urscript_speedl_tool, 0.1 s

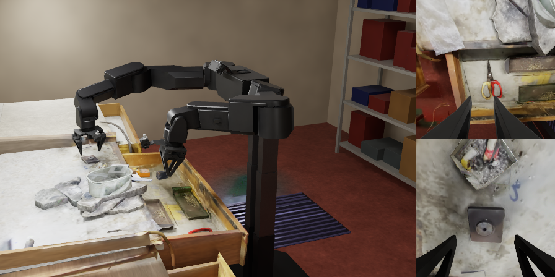R -476 690 1753, -2 100 4, -83 1 -56, 73. L -124 599 1344, -19 98 -6, -28 0 96, 27. Base. Camera 739, 0 34 94, 100 0 0

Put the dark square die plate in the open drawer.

speedl(in_tool([-0.009, 0.014, 0.000, -0.06, 0.01, 0.01]), a=5) # right
rq_move(67) # right
speedl(in_tool([0.000, 0.000, 0.000, 0.00, 0.00, 0.00]), a=5) # left
rq_move(182) # left
set_base([0.000, 0.000, 0.00])
